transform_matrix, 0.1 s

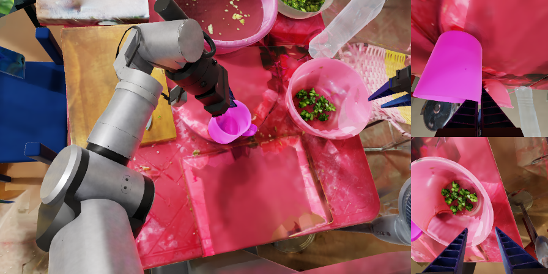R 358 -416 145, 8 25 -96, -35 -90 -26, 50. L 403 -38 94, -14 -61 -78, 99 -13 -7, 6. Camera 166 188 705, 24 -22 -95, -15 -97 18
right matrix: 0.933 -0.351 0.085 0.358 -0.361 -0.898 0.250 -0.416 -0.012 -0.264 -0.965 0.145; gripper: 0.050
left matrix: 0.058 0.989 -0.135 0.403 0.785 -0.129 -0.606 -0.038 -0.617 -0.071 -0.784 0.094; gripper: 0.006

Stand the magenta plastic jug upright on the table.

right matrix: 0.936 -0.340 0.090 0.358 -0.352 -0.902 0.250 -0.420 -0.004 -0.265 -0.964 0.142
left matrix: 0.057 0.989 -0.135 0.403 0.786 -0.128 -0.605 -0.038 -0.615 -0.072 -0.785 0.091; gripper: 0.000
